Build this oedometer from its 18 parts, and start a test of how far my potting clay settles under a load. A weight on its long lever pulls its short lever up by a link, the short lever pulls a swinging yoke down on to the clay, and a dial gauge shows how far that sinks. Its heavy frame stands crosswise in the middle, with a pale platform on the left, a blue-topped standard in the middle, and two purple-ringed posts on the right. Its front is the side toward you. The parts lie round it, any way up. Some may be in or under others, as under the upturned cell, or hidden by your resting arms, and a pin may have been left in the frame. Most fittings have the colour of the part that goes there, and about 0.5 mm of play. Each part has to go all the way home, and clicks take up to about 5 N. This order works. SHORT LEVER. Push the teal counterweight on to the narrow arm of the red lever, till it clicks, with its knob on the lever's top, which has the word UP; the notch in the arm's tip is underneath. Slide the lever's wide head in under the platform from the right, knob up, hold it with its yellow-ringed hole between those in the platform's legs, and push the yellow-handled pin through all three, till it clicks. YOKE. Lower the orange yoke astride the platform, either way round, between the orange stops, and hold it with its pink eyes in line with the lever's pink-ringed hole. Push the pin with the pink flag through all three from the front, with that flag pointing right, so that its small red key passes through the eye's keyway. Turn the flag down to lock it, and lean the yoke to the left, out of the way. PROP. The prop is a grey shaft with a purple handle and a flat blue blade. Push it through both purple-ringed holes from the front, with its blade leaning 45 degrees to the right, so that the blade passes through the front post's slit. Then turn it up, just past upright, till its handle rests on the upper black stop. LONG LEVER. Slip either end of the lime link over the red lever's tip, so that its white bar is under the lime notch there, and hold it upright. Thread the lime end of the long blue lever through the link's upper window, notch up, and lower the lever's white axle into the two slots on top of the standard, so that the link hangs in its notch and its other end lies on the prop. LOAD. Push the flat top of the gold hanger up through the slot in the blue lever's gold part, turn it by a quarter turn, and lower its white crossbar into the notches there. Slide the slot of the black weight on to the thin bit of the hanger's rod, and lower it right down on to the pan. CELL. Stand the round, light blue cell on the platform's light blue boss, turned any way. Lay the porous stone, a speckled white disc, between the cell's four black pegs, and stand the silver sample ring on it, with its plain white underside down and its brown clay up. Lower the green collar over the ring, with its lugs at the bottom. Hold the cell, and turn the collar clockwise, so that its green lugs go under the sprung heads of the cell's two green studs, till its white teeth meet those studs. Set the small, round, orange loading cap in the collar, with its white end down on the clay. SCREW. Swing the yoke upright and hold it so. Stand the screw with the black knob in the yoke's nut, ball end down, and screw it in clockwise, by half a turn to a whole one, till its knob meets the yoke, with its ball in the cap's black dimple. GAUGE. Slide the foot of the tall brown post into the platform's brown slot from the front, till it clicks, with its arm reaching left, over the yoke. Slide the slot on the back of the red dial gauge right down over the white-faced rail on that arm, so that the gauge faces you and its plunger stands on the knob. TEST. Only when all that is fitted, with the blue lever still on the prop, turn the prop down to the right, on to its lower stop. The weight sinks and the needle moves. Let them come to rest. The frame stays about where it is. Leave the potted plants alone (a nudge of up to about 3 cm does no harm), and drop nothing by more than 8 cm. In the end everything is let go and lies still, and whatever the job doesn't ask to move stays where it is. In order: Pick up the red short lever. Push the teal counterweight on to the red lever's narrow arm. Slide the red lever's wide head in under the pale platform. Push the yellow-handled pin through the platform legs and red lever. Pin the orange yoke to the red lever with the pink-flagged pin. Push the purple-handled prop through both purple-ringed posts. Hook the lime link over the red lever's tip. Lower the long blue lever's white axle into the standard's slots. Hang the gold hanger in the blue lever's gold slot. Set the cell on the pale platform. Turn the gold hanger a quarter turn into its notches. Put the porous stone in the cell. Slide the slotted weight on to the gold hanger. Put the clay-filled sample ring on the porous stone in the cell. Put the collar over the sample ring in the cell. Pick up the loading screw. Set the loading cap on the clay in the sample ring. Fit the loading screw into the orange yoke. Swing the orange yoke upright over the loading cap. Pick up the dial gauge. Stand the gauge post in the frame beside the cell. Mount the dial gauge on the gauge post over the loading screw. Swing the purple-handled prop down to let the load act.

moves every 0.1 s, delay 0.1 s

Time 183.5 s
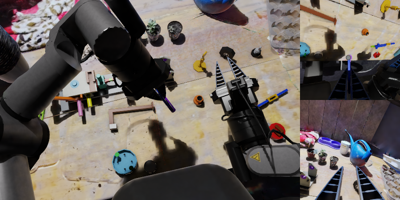C572 R549660326477507597591467524027e620621251 L507659300540590485580473553005e433615269

R474508449508489507500 Le497489499
R473511449507488506500e500531476 Le497489499
R474516450505488504500e499529475
R475519452504489503500
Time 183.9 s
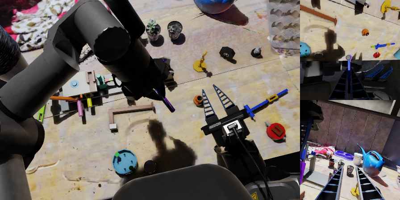C572 R537660306460489591589472536027e620632244 L507659300540591485580473553005e432613269

R477523458502490502500
R480526464500491501500
R480522478500493500500
R479517489500494500500
